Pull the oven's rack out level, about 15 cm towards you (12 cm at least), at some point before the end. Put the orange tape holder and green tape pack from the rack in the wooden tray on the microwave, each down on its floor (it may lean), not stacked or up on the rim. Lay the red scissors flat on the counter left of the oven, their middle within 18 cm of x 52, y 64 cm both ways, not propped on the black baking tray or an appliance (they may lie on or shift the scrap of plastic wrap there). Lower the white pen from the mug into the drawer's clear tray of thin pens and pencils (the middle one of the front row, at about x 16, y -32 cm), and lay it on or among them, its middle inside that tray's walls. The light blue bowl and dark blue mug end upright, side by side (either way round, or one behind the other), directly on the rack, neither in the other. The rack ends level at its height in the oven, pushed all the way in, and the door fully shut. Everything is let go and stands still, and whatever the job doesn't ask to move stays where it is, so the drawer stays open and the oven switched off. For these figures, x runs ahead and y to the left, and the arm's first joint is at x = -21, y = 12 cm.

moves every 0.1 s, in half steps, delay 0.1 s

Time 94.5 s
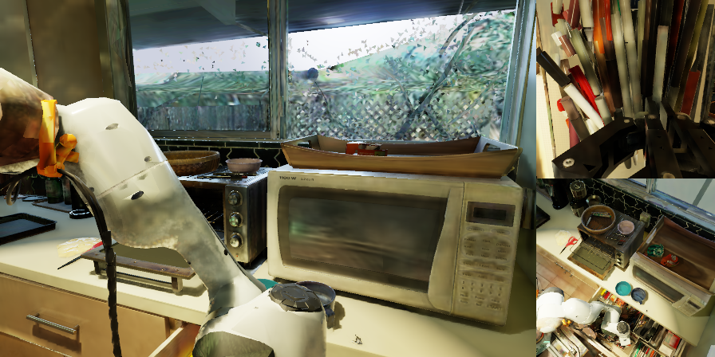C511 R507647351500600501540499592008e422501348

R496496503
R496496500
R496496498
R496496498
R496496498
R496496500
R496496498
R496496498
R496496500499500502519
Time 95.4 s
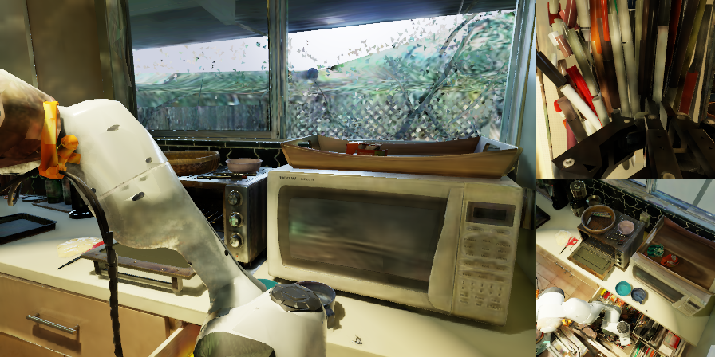C511 R507647351500600501540499592008e422502348

R496496500499500502519
R496496498499500502518
R496496500499500502508
R496496500
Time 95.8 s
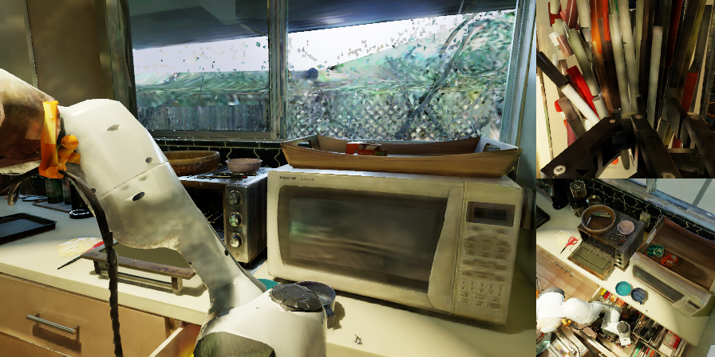C511 R507647351500600501540499592027e422502348

R496496498
R498496499
hold
hold
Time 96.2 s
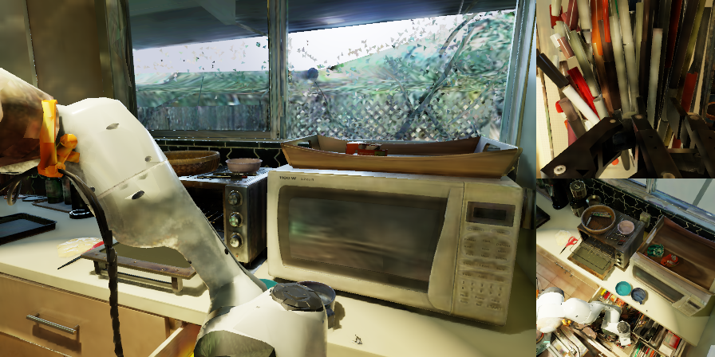C511 R507646351499600501540499592026e422501348

hold
hold
R498456499
R498410499
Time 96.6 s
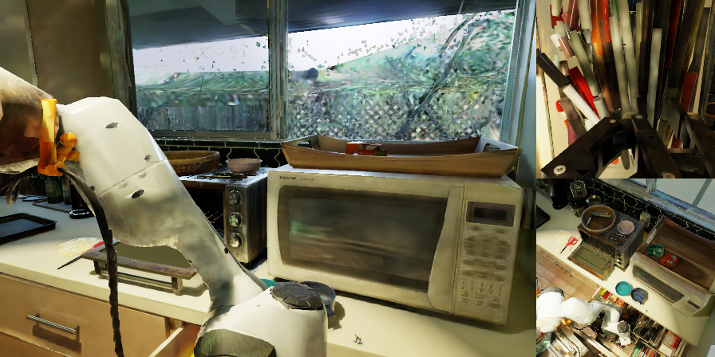C511 R507646351499600501540500592026e421500348

R492376512497486496500
R483360525496472494500
R473364536496462491500
R464376540496456491500
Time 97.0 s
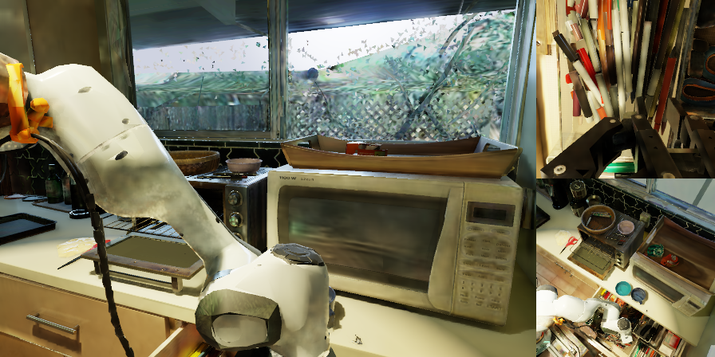C511 R509630353502600499532501595026e414493347

R463386537494450490500
R464390535494448490500
R467394535494446490500
R467394537494446490500
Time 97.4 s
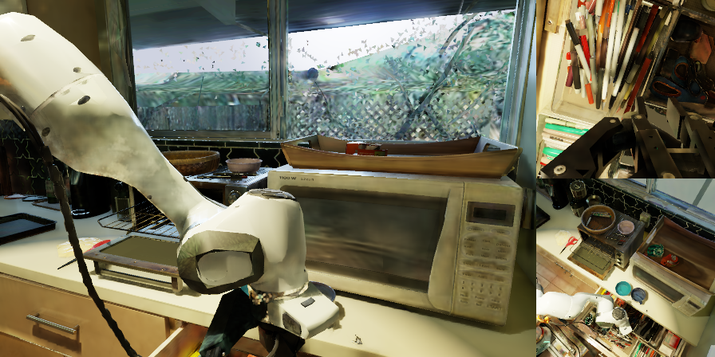C511 R505612360507600497509503600026e403483343

R467400542494446490500
R466406548494446490500
R465418556494446490500
R464426565495446488500
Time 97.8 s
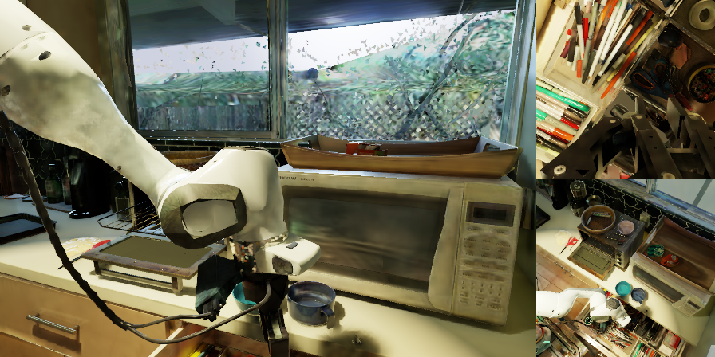C511 R501597367513599496483506598026e393477338

R463440573495446488500
R460450578494448490500
R469468561496460494500
R468476562496462494500
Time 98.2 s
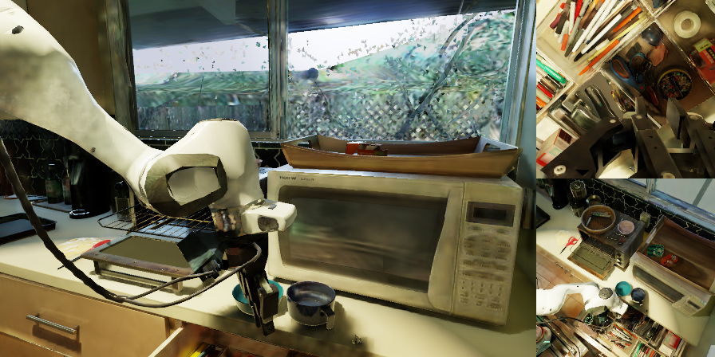C511 R496588378519598497460510591026e386473335

R470482568496460491500
R473486561496464491500
R472490573497462489500
R471494579497460489500
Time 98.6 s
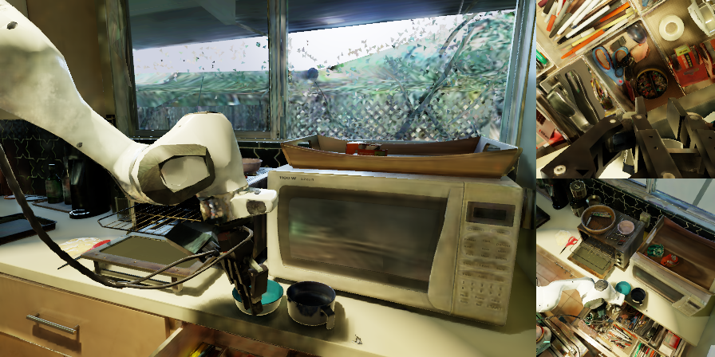C511 R491585387521598498445513582026e383472334

R475498579499462488500
R474500586499462488500
R474502590500460487500
R476504587500462487500
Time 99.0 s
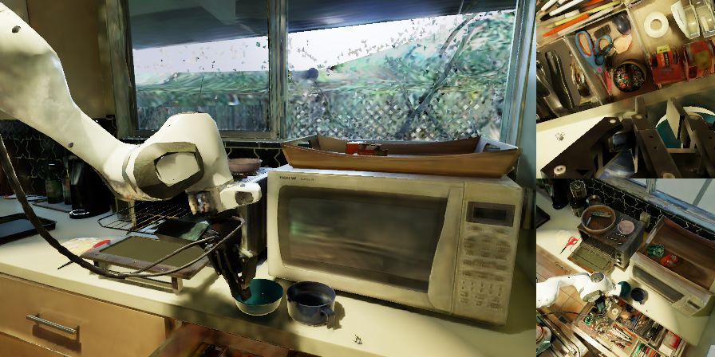C511 R485585398523597499432517571026e382472335

R476506591499460488500
R476508591499460488500
R481508589499462488500
R493510571501472489500
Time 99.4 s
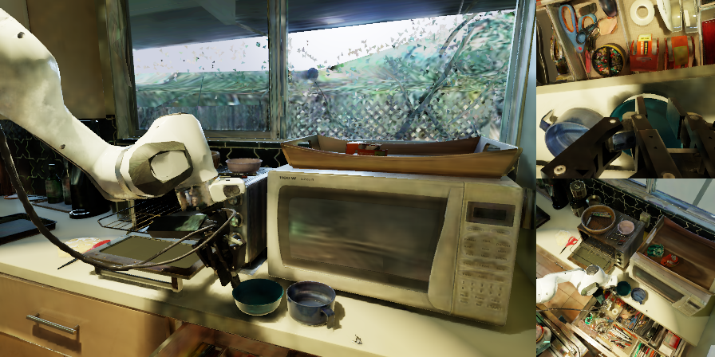C511 R479585409527596502421521558026e381472337

R497512563501476489500
R502510557502478492500
R504510558502478492500
R505508556502480492500
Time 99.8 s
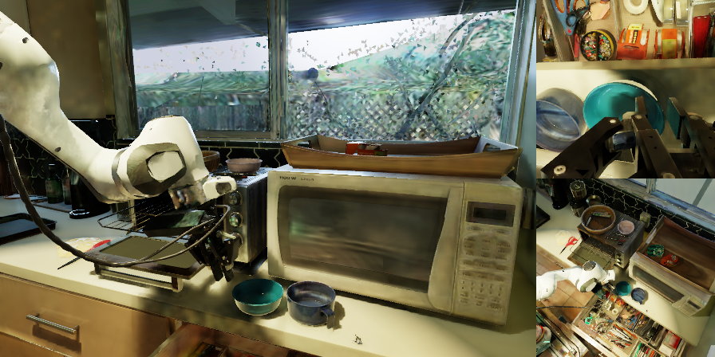C511 R475585416528596504416523549026e380473338

R507508553502482492500
R510506550502484492500
R511506548502484492500
R514506548504486493500
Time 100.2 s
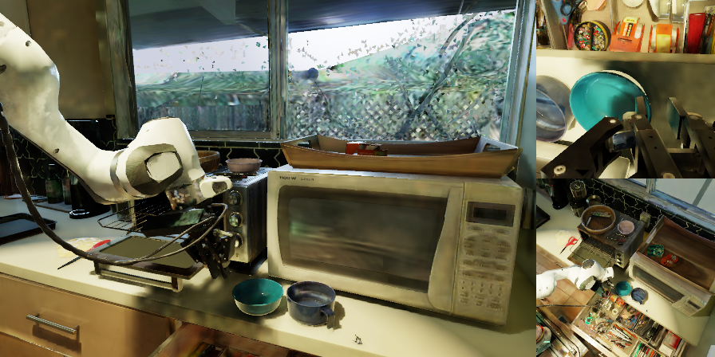C511 R473586419529596504414524544026e380473339

R512506547504486493500
R513506545504488493500
R516506540503490495500
R518506536503492495500
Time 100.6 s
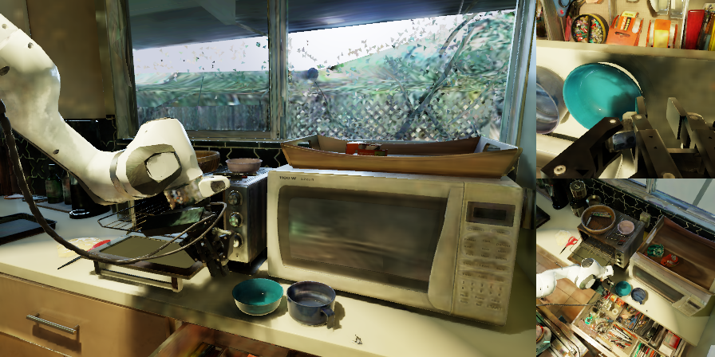C511 R472586422530595505412525541026e381473340

R518506531503492495500
R518506530503492495500
R517506529503492495500
R517504529505494496500
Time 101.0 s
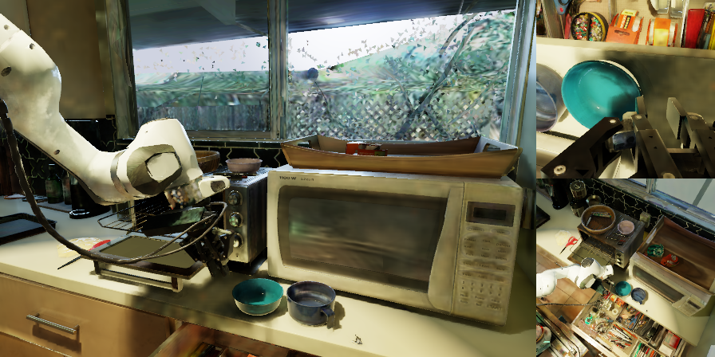C511 R472586423530595506412525540026e381473341

R516506526505496496500
R511506517
R510504507
R506500501
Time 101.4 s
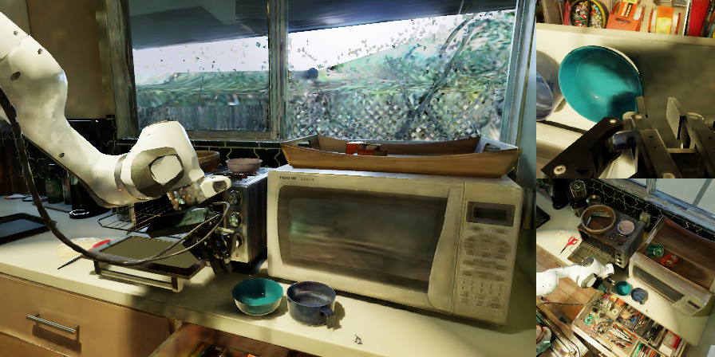C511 R474587426532595508411526538026e382474343

R504496497
R500494496
R497496496
R495498497
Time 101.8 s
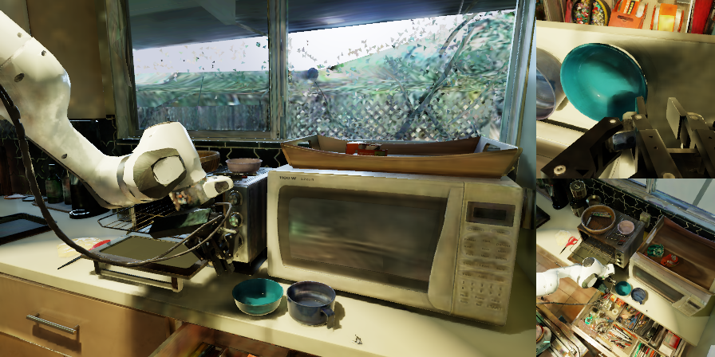C511 R475587426532594508412527538026e383474343

R495498497
R495498497
R496498495
R496498495
R496498495
R507520499
R516536499
R518540500
R521550504
R520552506
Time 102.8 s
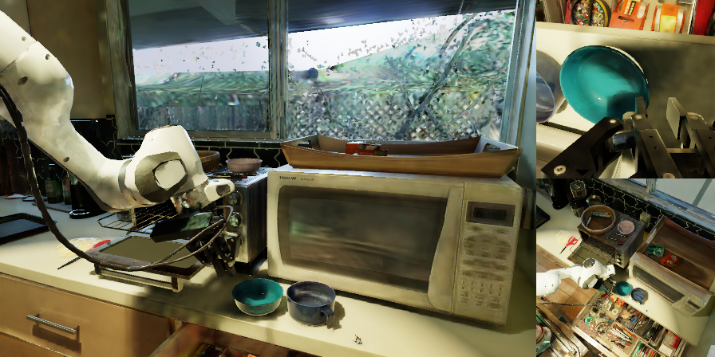C511 R476589426532594508412527539026e384475344

R520550508
R518538509
R518532509
R518528509
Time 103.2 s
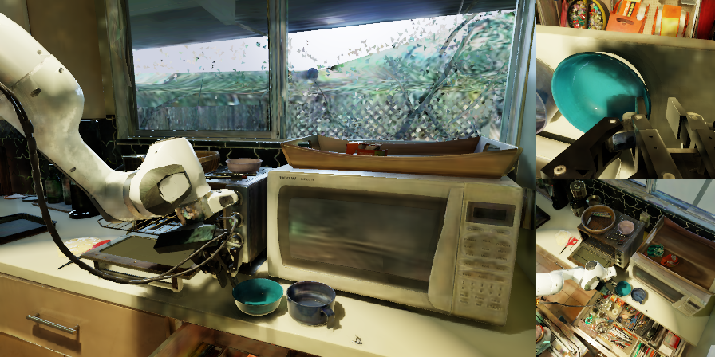C511 R477595426532594508412526538026e386477347

R520526510
R520526510
R521528511
R521528511
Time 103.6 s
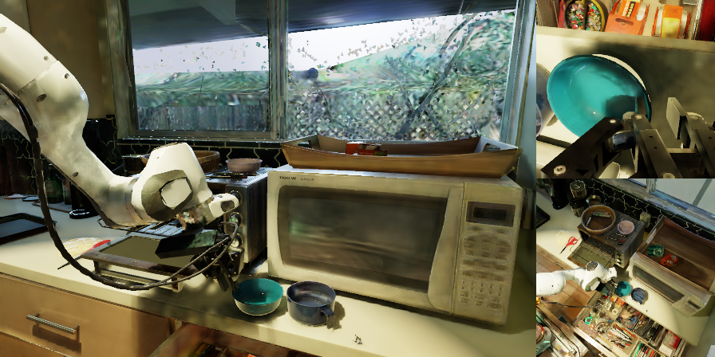C511 R477598426532594508411526538026e387477348

R520522510
R517518511
R515512510
R515510510
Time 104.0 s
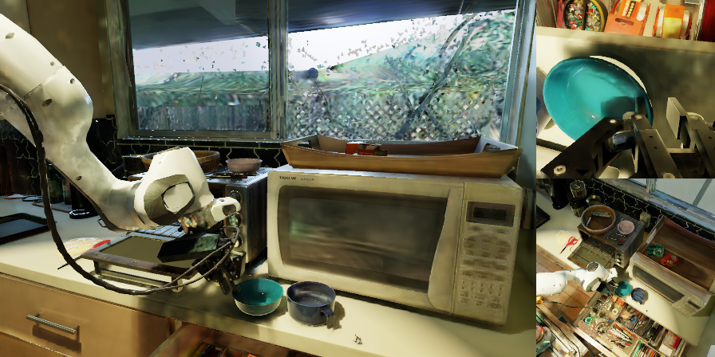C511 R478600426532595508411526538026e388478350

R513508509
R513510509
R512510506
R511508505
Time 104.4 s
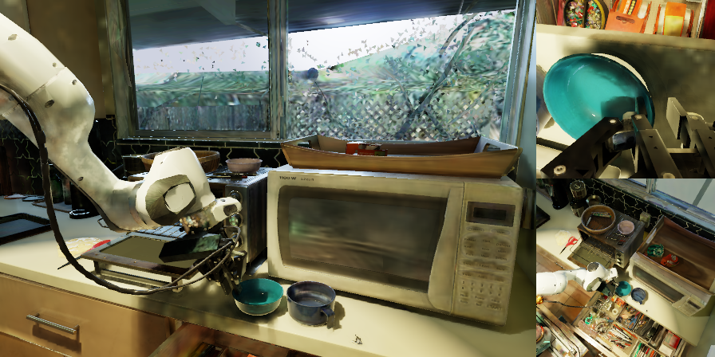C511 R479600427532594508412526538026e389479350

R507504504
hold
hold
R496498500
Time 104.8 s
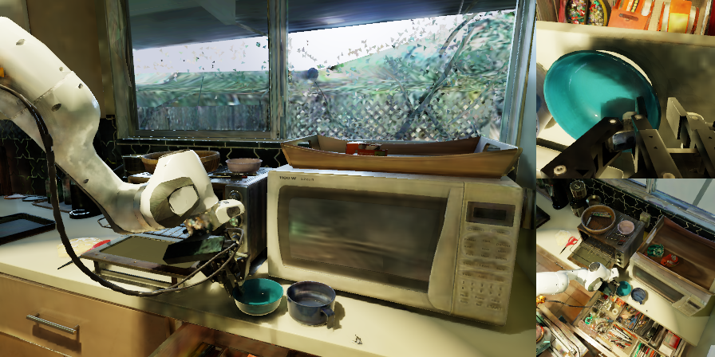C511 R481601427532594508412527538026e390480352

R494498499
R494498499
R494498499
R494498499
R495498497
R495498497
R497498496
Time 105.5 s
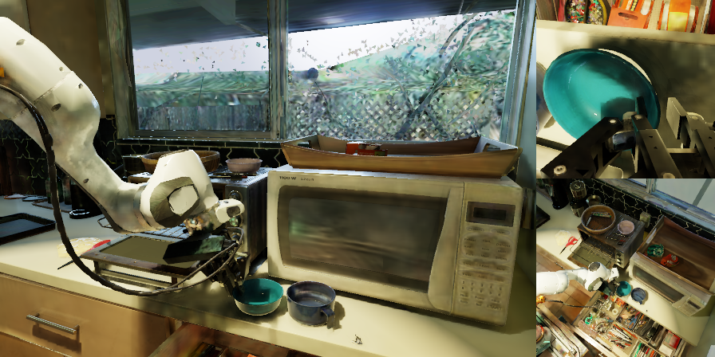C511 R480601428532594508412527538026e390480352

R497498496
R497498496499500502474
R495498497500500500474
R496498498500500500477
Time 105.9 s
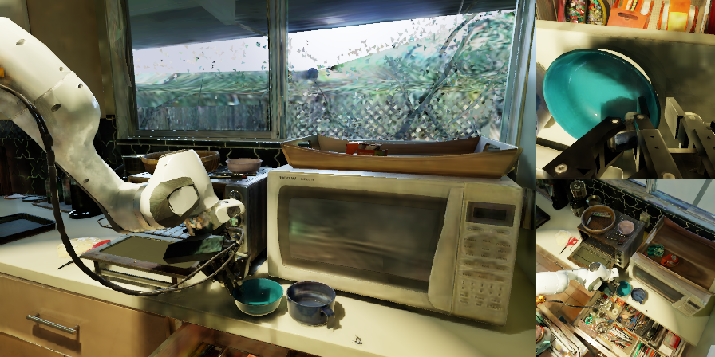C511 R480601428532594508412527538018e390480352

R497498496500500500487
R497498496
R497498496
R497500496
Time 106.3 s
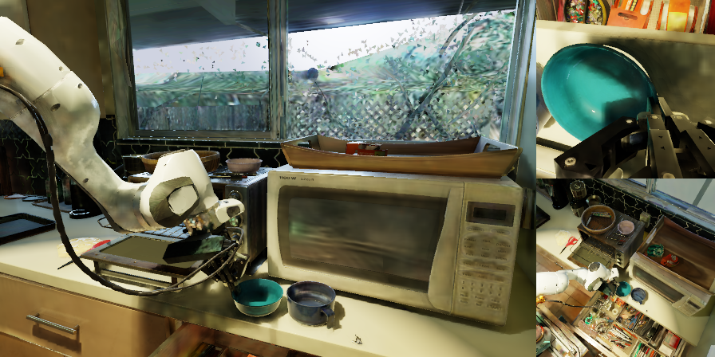C511 R480601428532594508412526538004e390480352

hold
hold
hold
hold
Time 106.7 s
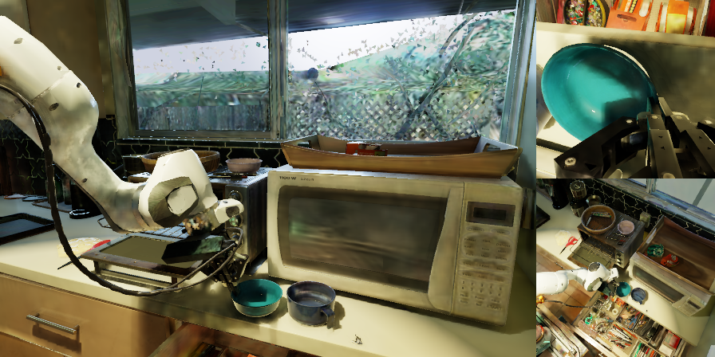C511 R480601427532594508411526538004e389479351

R502474501
R502450501
R500428500
R499414497
R497434496
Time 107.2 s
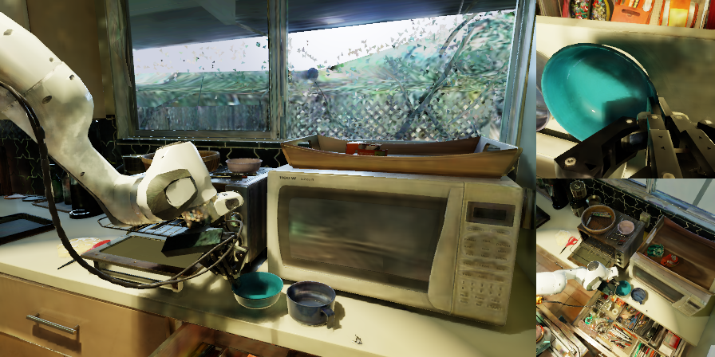C511 R480595428533594510412527539004e388478349

R496460500
R496486503495500504496
R495502504495500504496
R497506505495500504496
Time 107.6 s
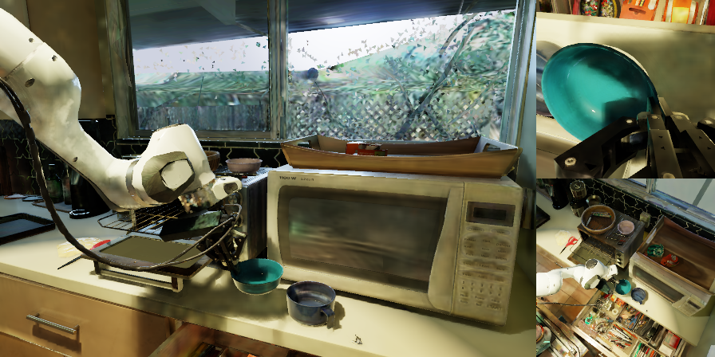C511 R480588427534594510412528539004e385476345

R497506505
R501504507
R503502508
R507502508
